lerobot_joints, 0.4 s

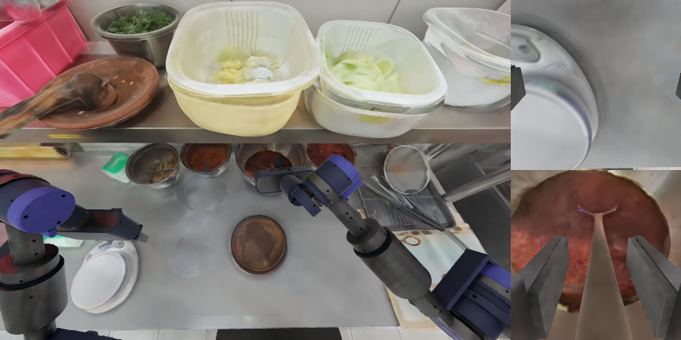R joints 147 -103 -116 -59 -11 80 38, 638 41 138, 68 6 -73, 11 -99 2, 33. L joints 58 81 -91 -108 -13 139 -19, 419 474 122, 0 1 -100, -2 -100 -1, 90. Camera 299 115 665, 54 -1 -84, -1 -100 1
{"right_j1.pos": 147.2, "right_j2.pos": -103.2, "right_j3.pos": -115.7, "right_j4.pos": -58.9, "right_j5.pos": -10.7, "right_j6.pos": 80.3, "right_j7.pos": 37.6, "right_grip.pos": 37, "left_j1.pos": 58.1, "left_j2.pos": 81.4, "left_j3.pos": -91.1, "left_j4.pos": -107.8, "left_j5.pos": -12.8, "left_j6.pos": 138.8, "left_j7.pos": -18.7, "left_grip.pos": 100}

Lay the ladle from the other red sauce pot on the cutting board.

{"right_j1.pos": 148.5, "right_j2.pos": -103.3, "right_j3.pos": -115.1, "right_j4.pos": -53.9, "right_j5.pos": -9.5, "right_j6.pos": 77.7, "right_j7.pos": 37.5, "right_grip.pos": 38, "left_j1.pos": 58.0, "left_j2.pos": 81.1, "left_j3.pos": -91.3, "left_j4.pos": -107.8, "left_j5.pos": -12.9, "left_j6.pos": 138.7, "left_j7.pos": -18.5, "left_grip.pos": 100}
